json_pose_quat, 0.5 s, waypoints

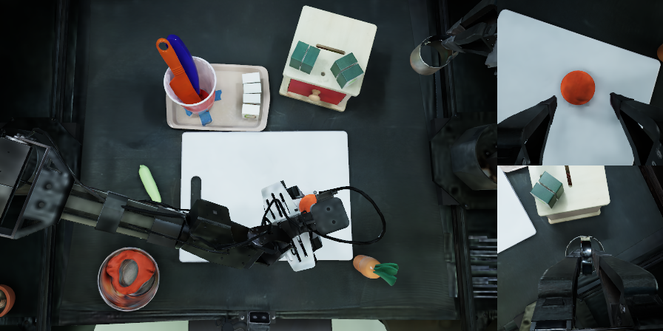R 159 -298 241, 23 44 -87, 90 -44 1, 11. L -104 -99 61, 22 -57 -79, -93 -36 0, 60. Camera -99 17 713, 14 0 -99, -1 -100 0
{"right": {"position": [0.159, -0.298, 0.241], "rotation": [0.131, -0.818, -0.513, -0.224], "gripper": 0.011}, "left": {"position": [-0.104, -0.099, 0.061], "rotation": [0.183, 0.781, -0.536, 0.264], "gripper": 0.060}}

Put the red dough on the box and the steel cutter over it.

{"right": {"rotation": [0.132, -0.818, -0.513, -0.224], "gripper": 0.000}, "left": {"position": [-0.091, -0.114, 0.018], "rotation": [0.185, 0.780, -0.535, 0.265]}}
